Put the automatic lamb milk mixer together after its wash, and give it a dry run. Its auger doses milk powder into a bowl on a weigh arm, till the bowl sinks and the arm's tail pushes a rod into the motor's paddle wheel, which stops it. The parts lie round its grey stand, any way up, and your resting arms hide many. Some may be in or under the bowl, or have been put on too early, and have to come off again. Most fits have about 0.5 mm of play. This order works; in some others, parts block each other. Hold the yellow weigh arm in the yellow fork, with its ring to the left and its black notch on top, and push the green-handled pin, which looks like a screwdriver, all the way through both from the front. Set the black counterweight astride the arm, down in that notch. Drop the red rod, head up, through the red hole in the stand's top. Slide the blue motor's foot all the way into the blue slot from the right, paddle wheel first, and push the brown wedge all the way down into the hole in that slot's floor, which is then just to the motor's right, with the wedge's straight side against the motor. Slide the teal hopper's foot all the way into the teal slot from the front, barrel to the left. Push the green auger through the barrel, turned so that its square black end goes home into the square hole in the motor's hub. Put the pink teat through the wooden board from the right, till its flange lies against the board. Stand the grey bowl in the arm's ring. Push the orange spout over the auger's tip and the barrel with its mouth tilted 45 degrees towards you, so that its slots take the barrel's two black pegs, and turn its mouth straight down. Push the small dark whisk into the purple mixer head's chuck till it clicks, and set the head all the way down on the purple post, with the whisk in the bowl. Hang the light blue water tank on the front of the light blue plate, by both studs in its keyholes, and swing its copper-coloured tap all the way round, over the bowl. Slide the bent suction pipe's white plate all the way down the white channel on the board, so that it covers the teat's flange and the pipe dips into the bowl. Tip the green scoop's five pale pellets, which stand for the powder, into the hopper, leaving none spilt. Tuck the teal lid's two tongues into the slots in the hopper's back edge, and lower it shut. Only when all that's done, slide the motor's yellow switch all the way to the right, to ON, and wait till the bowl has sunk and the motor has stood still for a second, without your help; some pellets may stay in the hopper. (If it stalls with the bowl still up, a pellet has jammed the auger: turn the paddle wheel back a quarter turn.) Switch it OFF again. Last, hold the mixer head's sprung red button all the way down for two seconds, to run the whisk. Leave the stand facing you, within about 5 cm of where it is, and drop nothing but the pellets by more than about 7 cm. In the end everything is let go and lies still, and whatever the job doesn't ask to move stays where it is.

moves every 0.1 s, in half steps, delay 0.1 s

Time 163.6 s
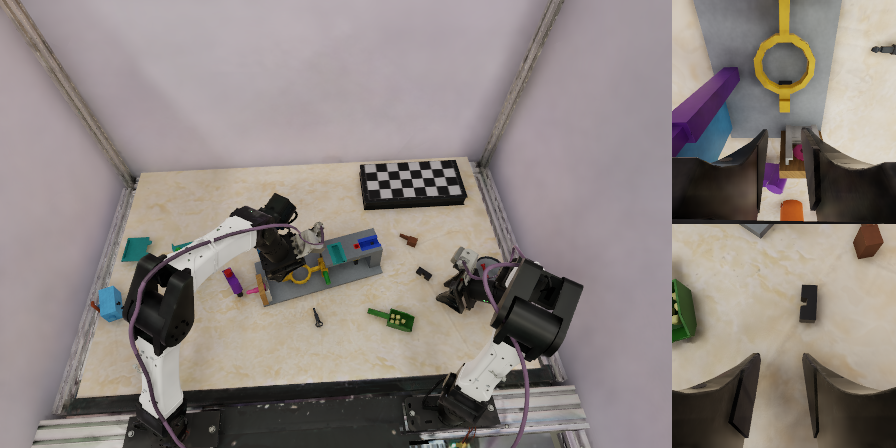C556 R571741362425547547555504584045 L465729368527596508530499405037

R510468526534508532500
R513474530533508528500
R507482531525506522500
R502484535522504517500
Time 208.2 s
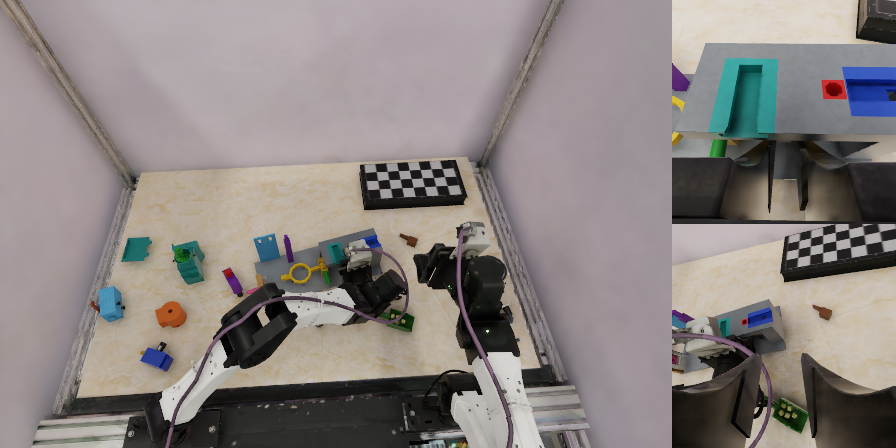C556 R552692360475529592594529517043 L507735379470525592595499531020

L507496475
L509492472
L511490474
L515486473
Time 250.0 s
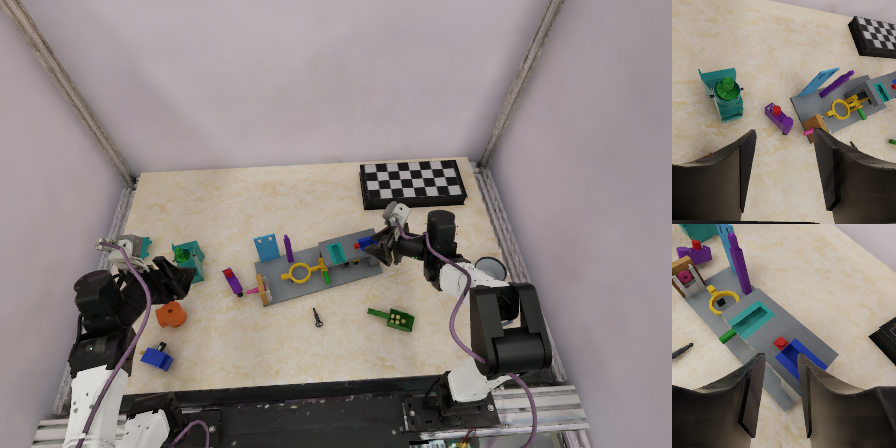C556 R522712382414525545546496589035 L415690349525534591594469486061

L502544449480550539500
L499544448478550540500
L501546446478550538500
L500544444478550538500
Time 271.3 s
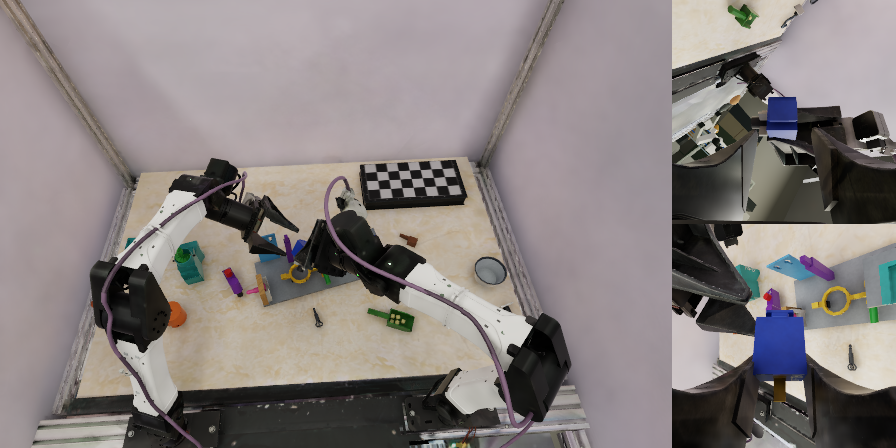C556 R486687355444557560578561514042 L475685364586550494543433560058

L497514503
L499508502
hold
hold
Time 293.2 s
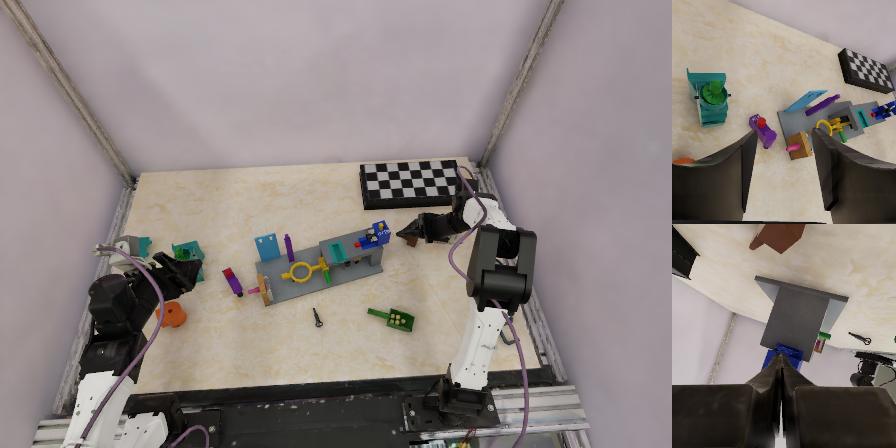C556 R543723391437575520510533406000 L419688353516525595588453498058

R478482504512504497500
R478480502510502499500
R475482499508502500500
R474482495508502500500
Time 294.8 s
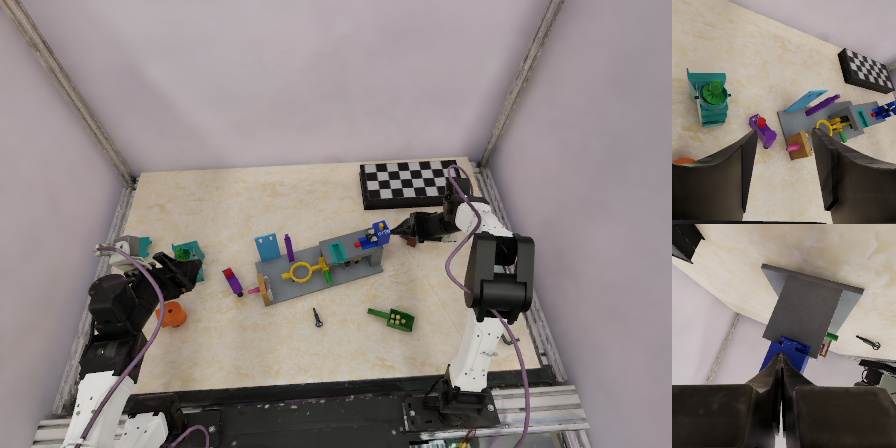C556 R538721391439575526509539408000 L419688353516525595588453498058

R500506500
R499506498
R499506498
R500506500
R500506500
R500506500
R500506500
R500506500
R500504500
R500506500
R500504500
R500504500
R500504500
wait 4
R500498500
R498498499
R496500499
R494500500
R492500500
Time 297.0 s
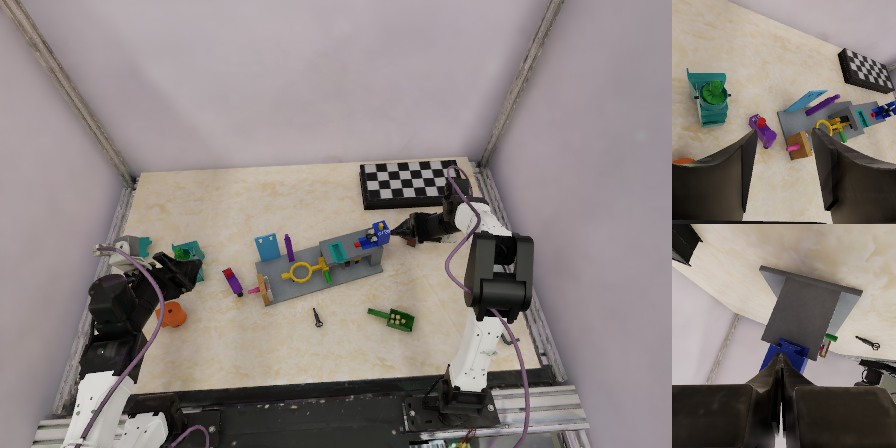C556 R537721391439575525509538408000 L419688353516525595588453498058

R492500500
R490500501
R489500499
R487500498
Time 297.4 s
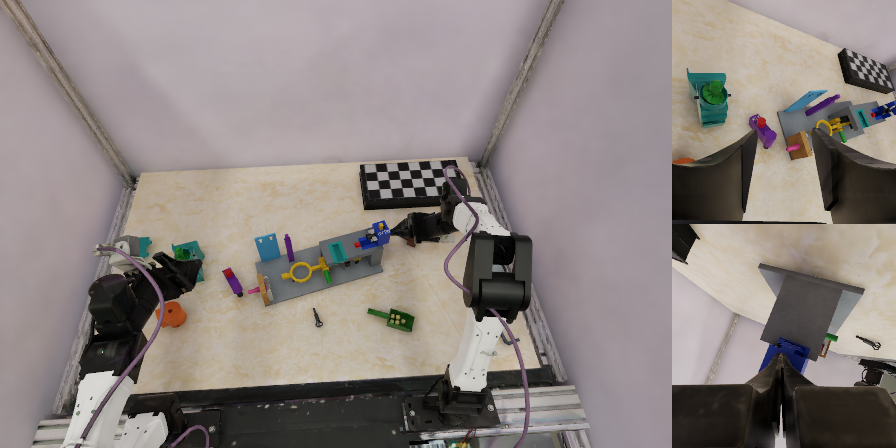C556 R536721391439575525509538408000 L419688353516525595588453498058

R486500494
R483498492
R481494493
R486490496
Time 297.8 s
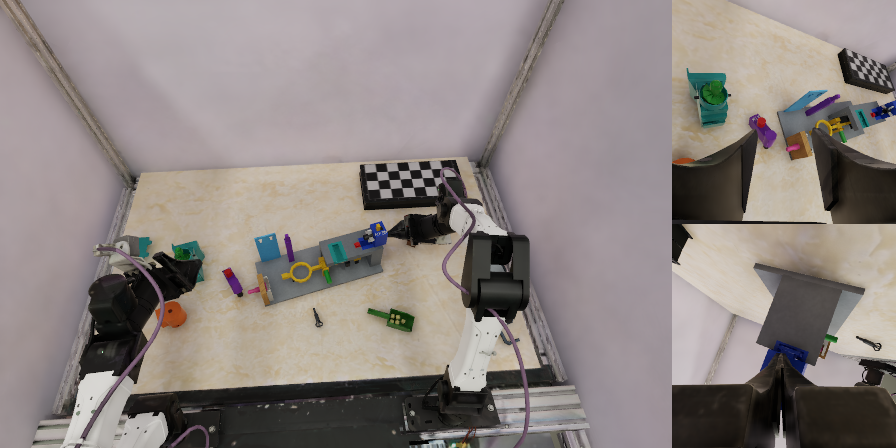C556 R534723390439576524509536407000 L419688353516525595588453498058

R487486498505500503500
R487482498507500502500
R487482498507500502500
R484482494507500502500
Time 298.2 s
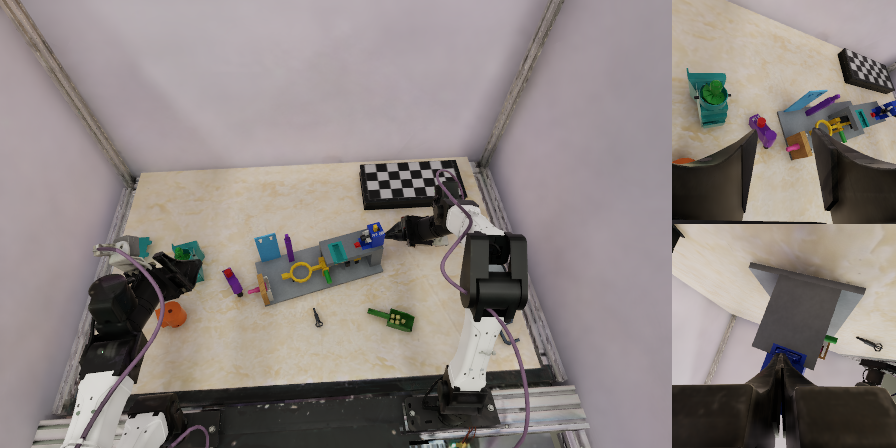C556 R532724390439576523509536407000 L419688353516525595588453498058

R482478495507500502500
R486476496507502502500
R484472496509502502500
R484470496509502502500
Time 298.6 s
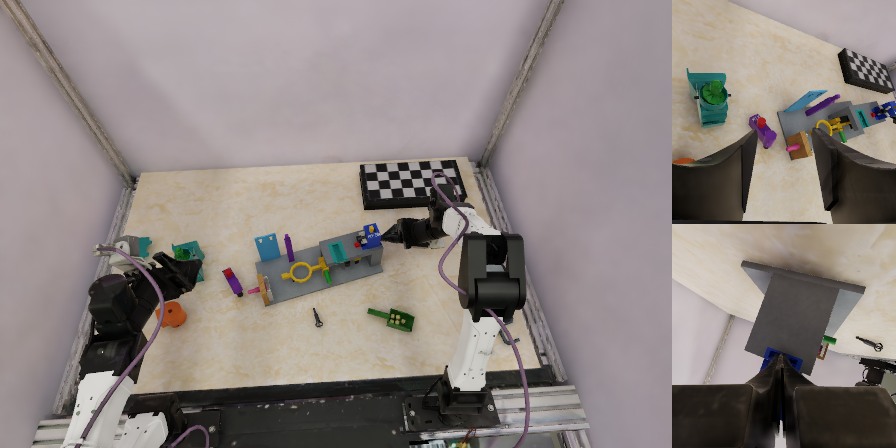C556 R530725389439576522509535407000 L419688353516525595588453498058

R485472498508500500500
R482474497508500500500
R484474496508500500500
R487474498508502500500
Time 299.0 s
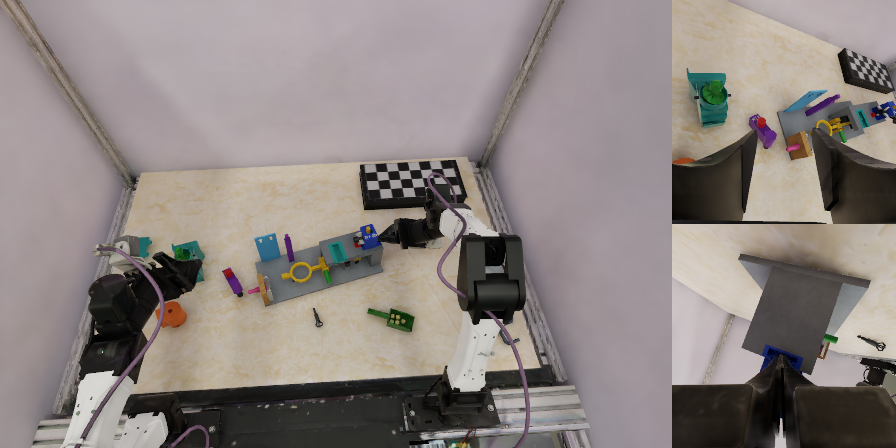C556 R528724388439576523509535407000 L419688353516525595588453498058

R486474496508502500500
R484474496509502502500
R486474496509500502500
R486474496507498502500
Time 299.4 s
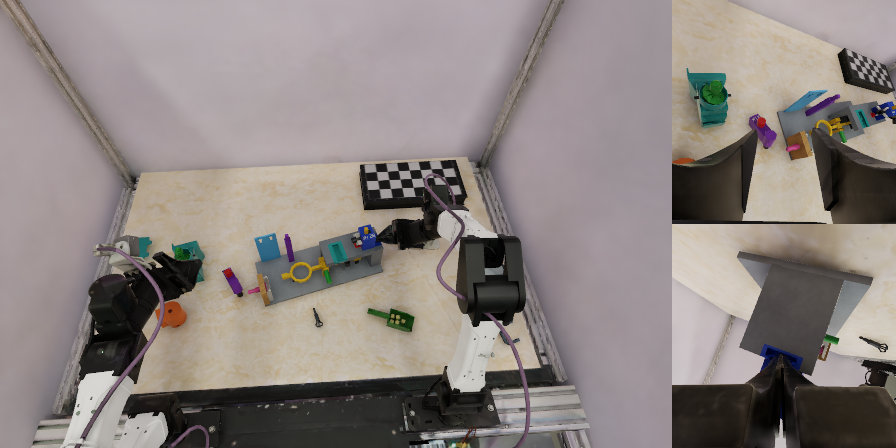C556 R527724388440576524508535407000 L419688353516525595588453498058

R486474496507498502500
R486474496507498502500
R486474496507498502500
R486474496507496504500
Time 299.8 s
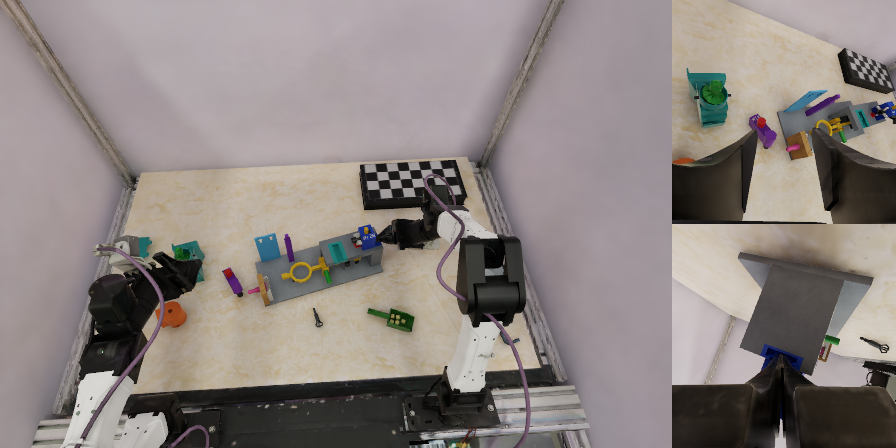C556 R527724388440577524508536407000 L419688353516525595588453498058

R486476496507496504500
R486478496506496507500
R486480496504496507500
R486480496502496508500
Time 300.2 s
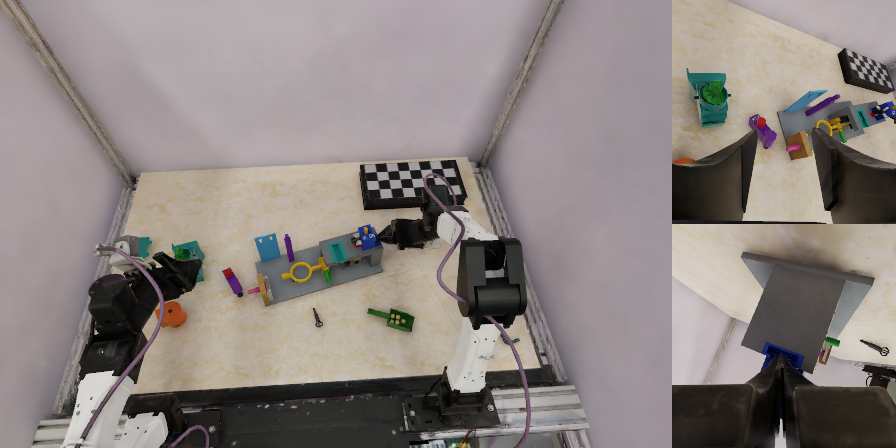C556 R527724388442577526508537408000 L419688353516525595588453498058

R488480495502496508500
R498480499502496508500
R509482502502498508500
R518482505502498508500
R528482509500498508500
R544482514500498506500
R561490522
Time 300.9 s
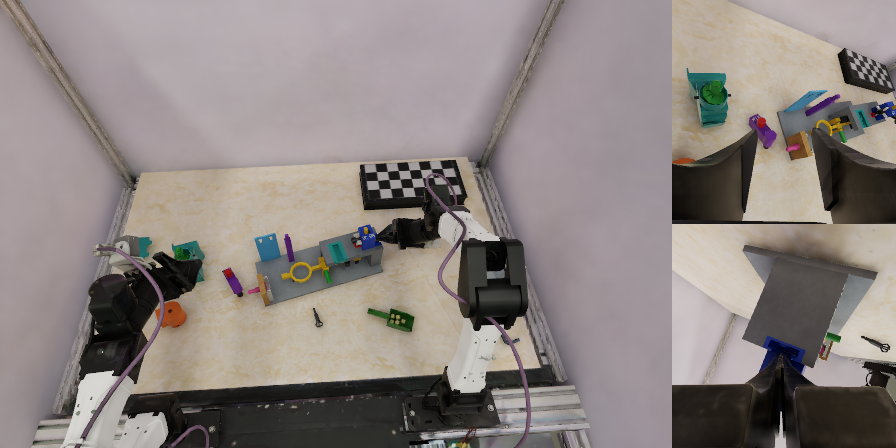C556 R527722388439575526508538408000 L419688353516525595588453498058

R571504527
R576520526498504492500
R575538522495506489500
R563548517490504488500
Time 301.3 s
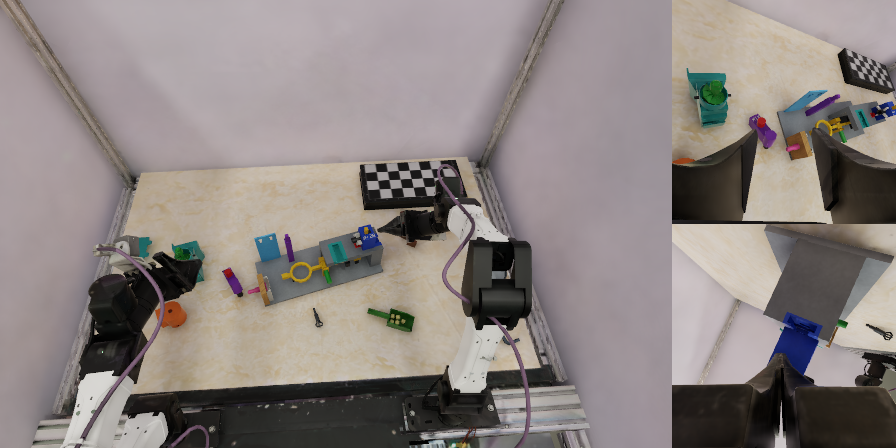C556 R530715390435571527508543410000 L419688353516525595588453498058

R557550517490504488500
R558550519490506488500
R559548518490506488500
R563548521490508488500
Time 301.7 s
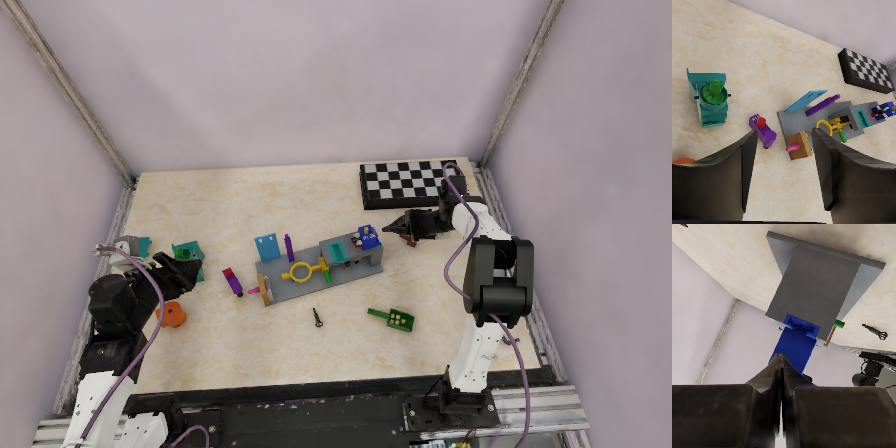C556 R533715390434571526509543410000 L419688353516525595588453498058

R563550521490508488500
R560550520490508488500
R555552515490508488500
R548550515490506488500
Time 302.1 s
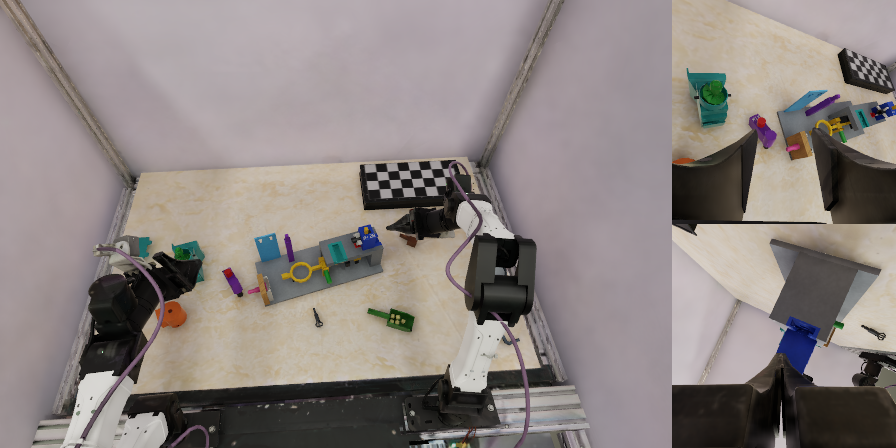C556 R536715391434571527509543410000 L419688353516525595588453498058

R546550514490506488500
R544550514490508488500
R544550514490508488500
R544550514490508488500
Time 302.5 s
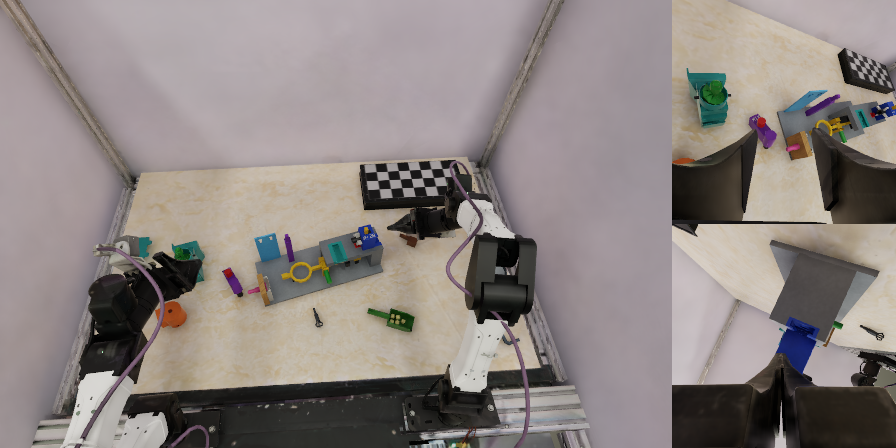C556 R536715391434571526510543410000 L419688353516525595588453498058

R541546513491508490500
R529536508493506490500
R516520504495502491500
R504506501
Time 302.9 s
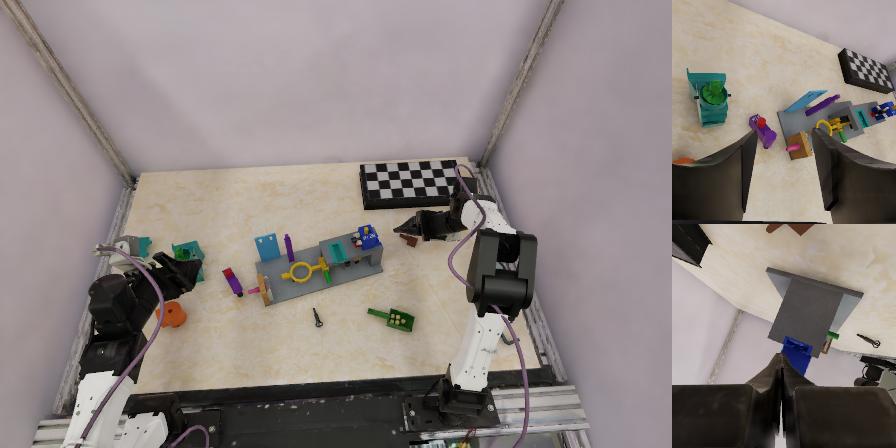C556 R541721393437574526508538408000 L419688353516525595588453498058

hold
hold
R497502497
hold
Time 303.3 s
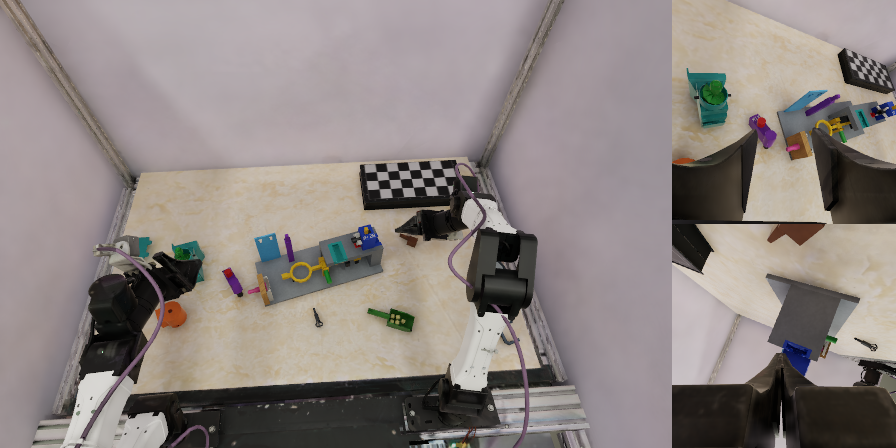C556 R542721393439575526509538408000 L419688353516525595588453498058

hold
R511494503491512496540
R524488505483522491540
R538484510475532486540
R546480514472538483510
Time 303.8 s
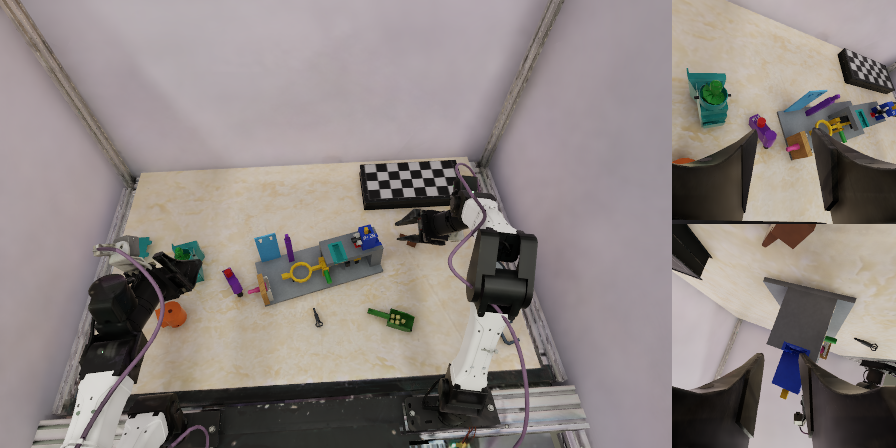C556 R543721393442578524507534406040 L419688353516525595588453498058

R554486513470542482506
R559496510467544480500
R559512508467544480500
R554526507465544479500
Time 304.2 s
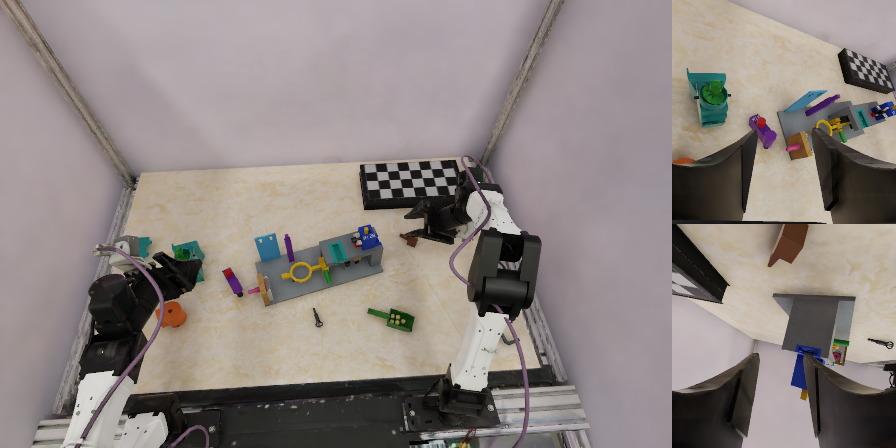C556 R549719396453585524494523403047 L419688353516525595588453498058

R545546505463544480500
R537556504463542482500
R527550500471534486500
R519542501478528488500
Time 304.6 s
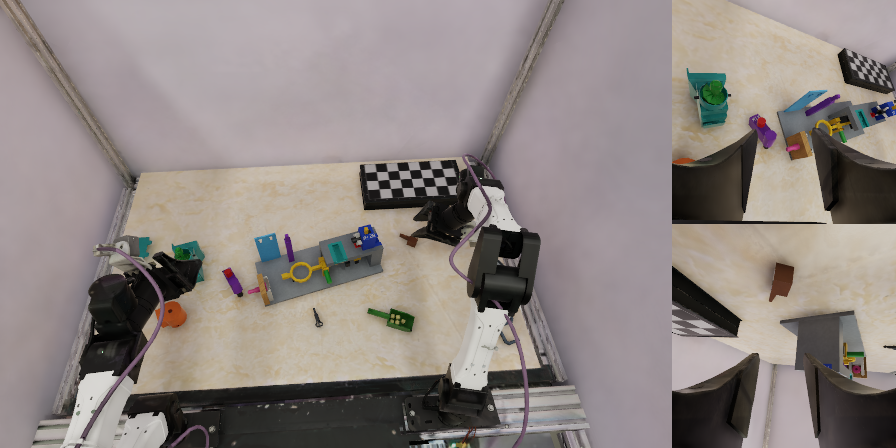C556 R555724397465592517478510403047 L419688353516525595588453498058

R514532504485524490500
R508528506487520491500
R504526505490518493500
R499526504490516493500
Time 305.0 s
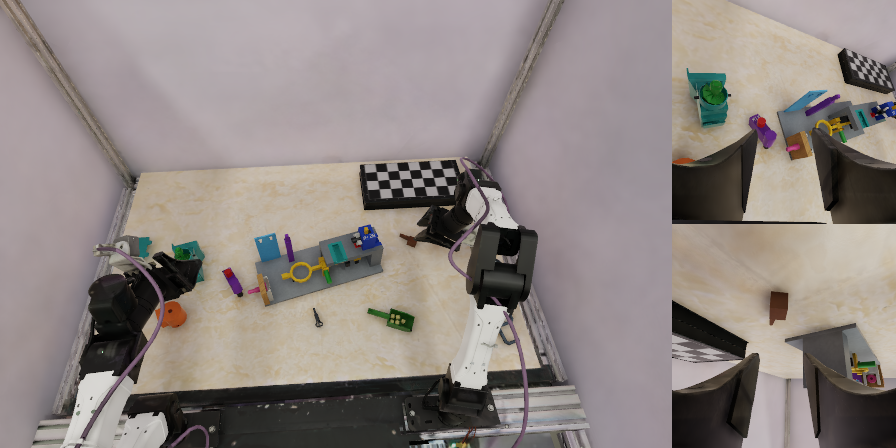C556 R557729397471595513469504405047 L419688353516525595588453498058

R500524506492514494500
R500524506492514494500
R502524506492512494500
R500518506494510495500
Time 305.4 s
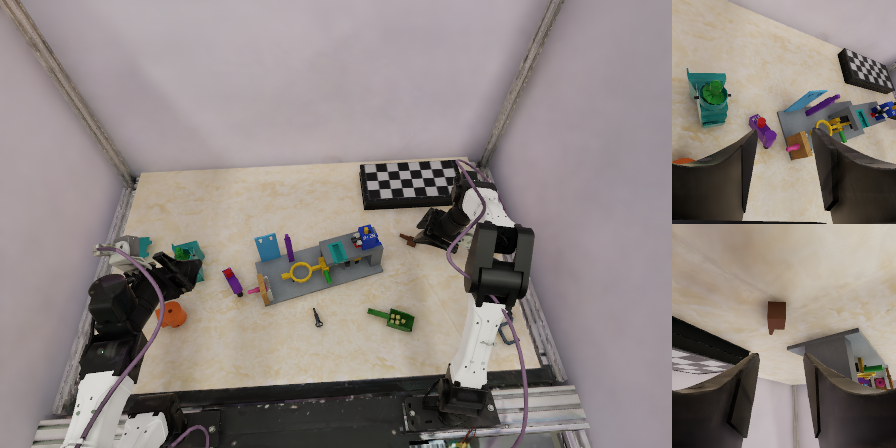C556 R557732397473596510465500406047 L419688353516525595588453498058

R500510506499508496500
R498504507499506496500
R498502507
R497502505
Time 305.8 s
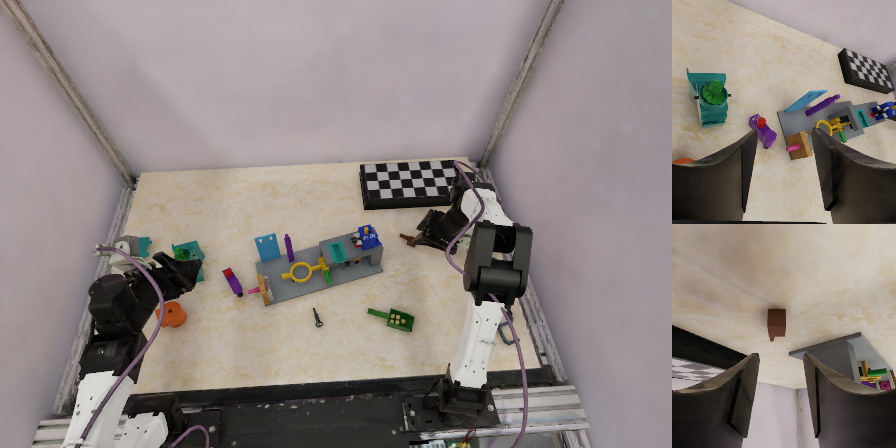C556 R557733397474596509463499407047 L419688353516525595588453498058

R498502507
R500502506
R501500504
R501502502
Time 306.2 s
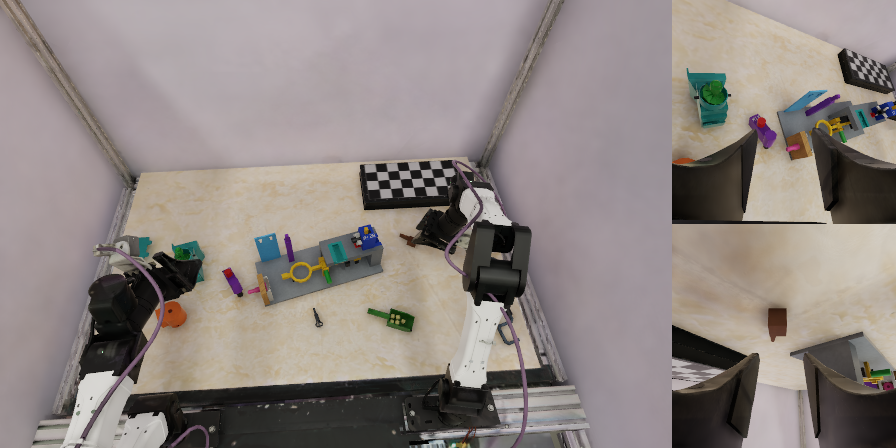C556 R557733398475596509462499408047 L419688353516525595588453498058

hold
hold
hold
R497520503
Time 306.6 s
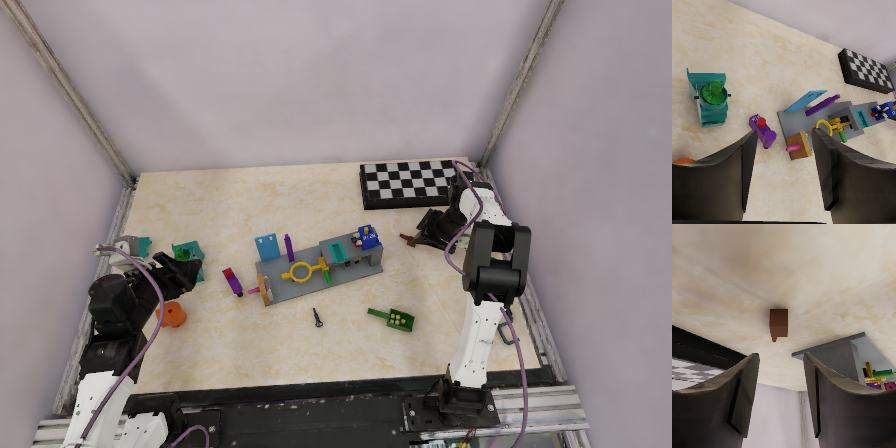C556 R557733398476597509461499408047 L419688353516525595588453498058

R493534504
R493536504
R491540498
R492538494
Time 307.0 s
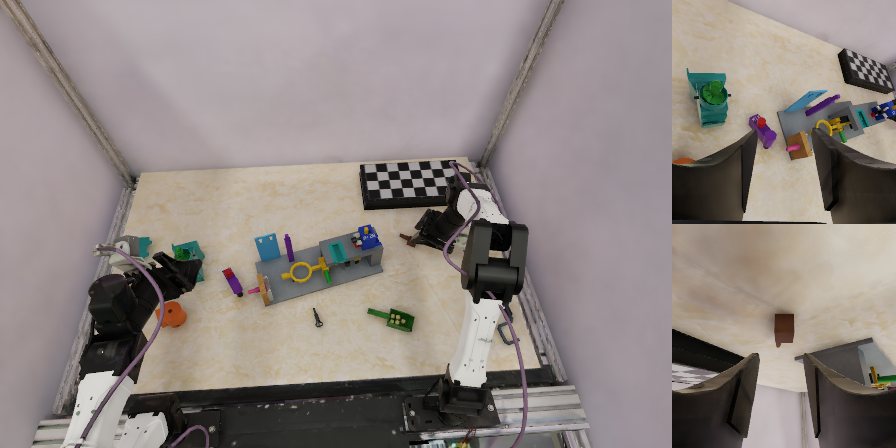C556 R556736400476596511461501408047 L419688353516525595588453498058

R493536492
R494538487
R494536487
R494536485496500501500
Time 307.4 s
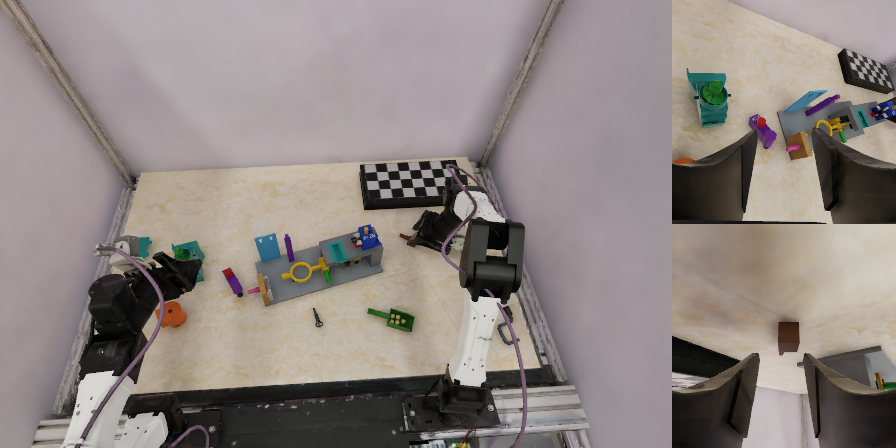C556 R556740401476596512461502408047 L419688353516525595588453498058

R494530485
R494530485
R494530485
R495526485
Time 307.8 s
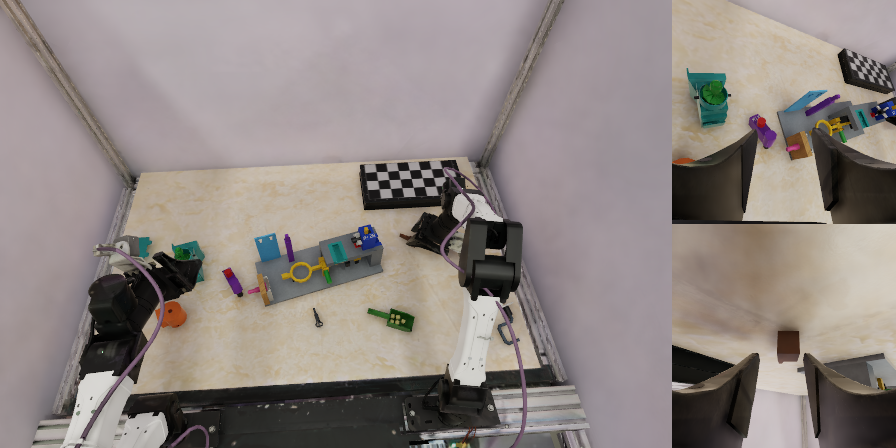C556 R555742401476596512461502408047 L419688353516525595588453498058

R497524482
R499520482
R499516482
R499516482
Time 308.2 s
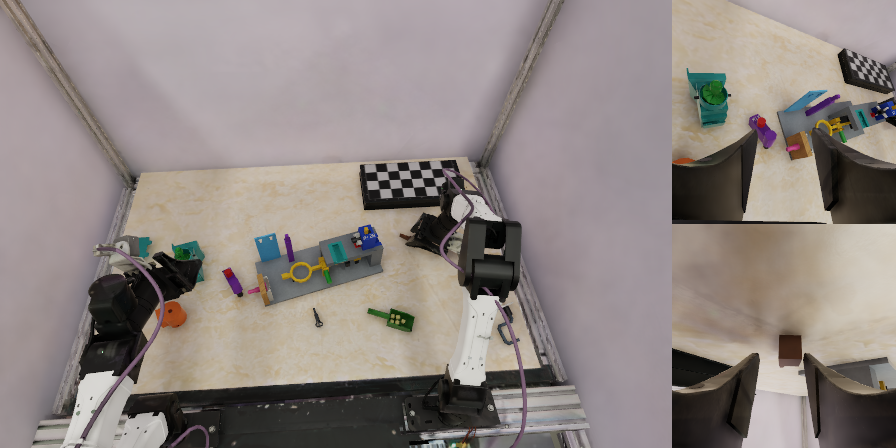C556 R555743402476596513461503408047 L419688353516525595588453498058

R498516480494500502500
R497514482
R499508488
hold
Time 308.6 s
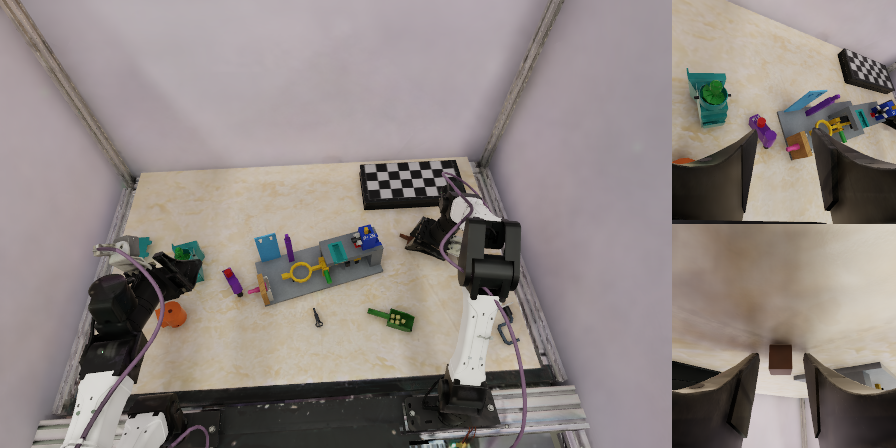C556 R555745399476597510461500408047 L419688353516525595588453498058

R501496502
hold
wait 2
R502498501500500500460
R501498502500500500460
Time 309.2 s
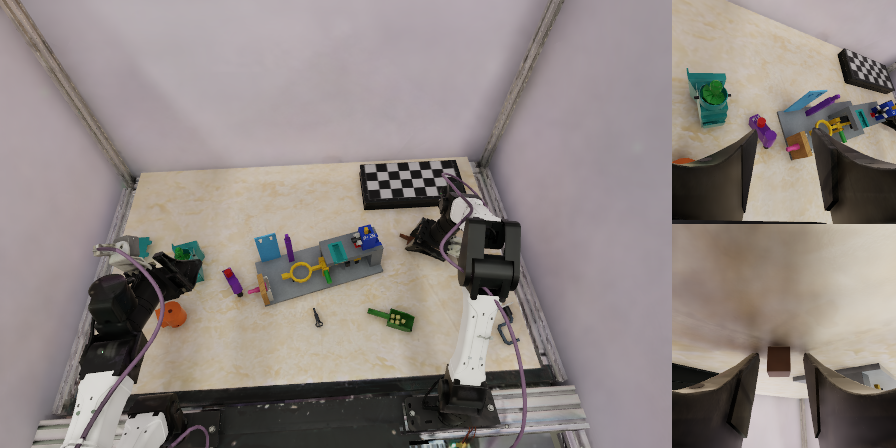C556 R555746399476597510461500408041 L419688353516525595588453498058

R502498501500500500465
R502498501500500500482
R502498501500500500482
R500498500500500500482
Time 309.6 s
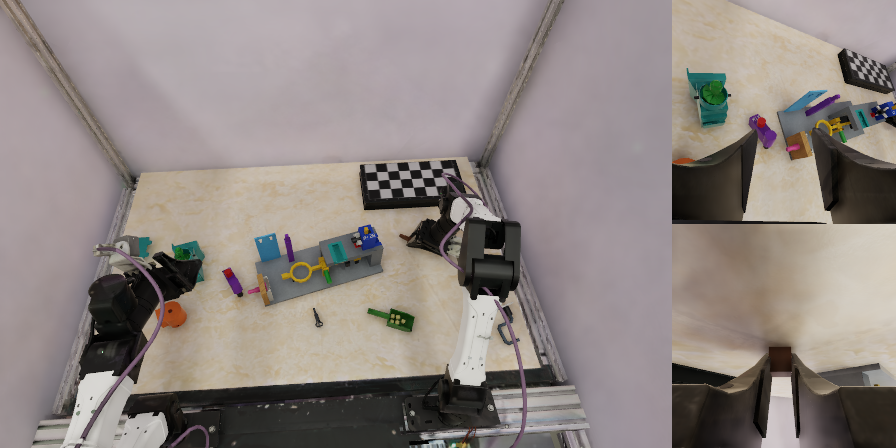C556 R555746399476597510461500408019 L419688353516525595588453498058

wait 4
R500480500 L530496504498514494482
R501460502 L561490509498526486482
R501454504 L569488509500528485487
R500434506506496498490 L585480513501534481500
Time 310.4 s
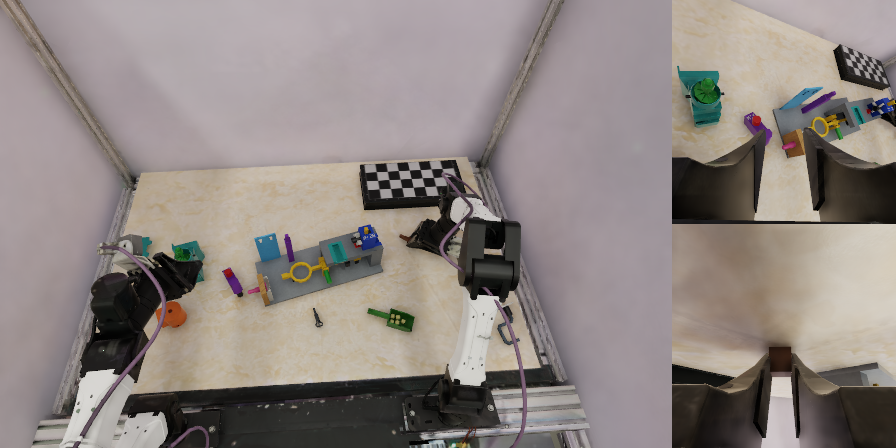C556 R555745399476597509461499408019 L422688353521526594587451494041

R498418507512492497490 L589470513504536478500
R497418505513492496490 L579466512505532480500
R492398502519484494490 L585460513506534479500
R485384500524478491490 L591458511506536477500
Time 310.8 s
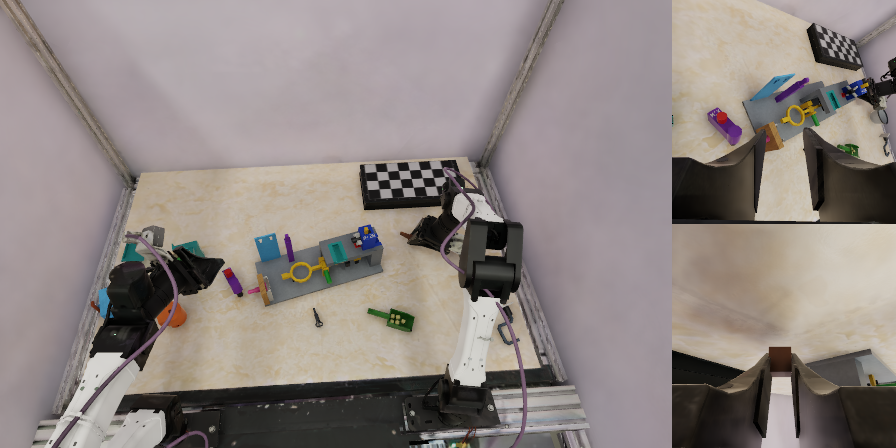C556 R554740398476597509463499407019 L433689355538527589580443483040

R483394499522476491490 L582462509506534479500
R471392492524474491490 L582464509506534479500
R464394485526472490490 L581462507506534477500
R463398480524474491490 L584460509506534477500
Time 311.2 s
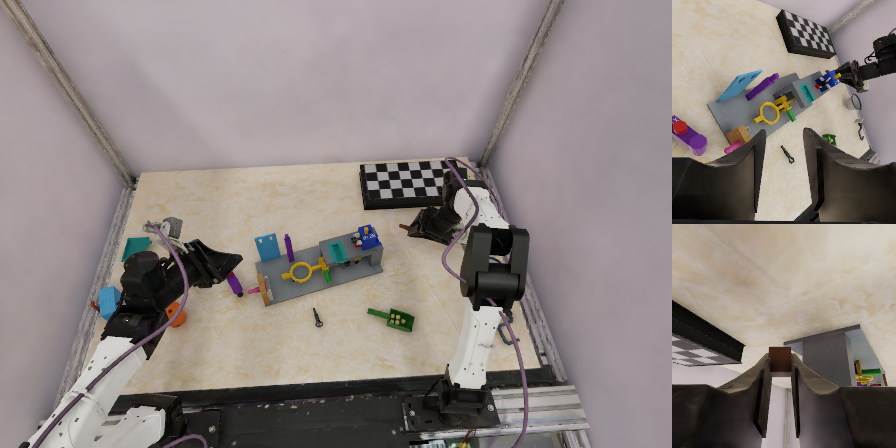C556 R552728397477596514471508405019 L444688358552524582572436472040

R456398471524472491490 L588458508506536477500
R454404464524474491490 L586458508506536477500
R455418461521474492490 L583458507506536477500
R449426454521474492490 L583460505506536477500
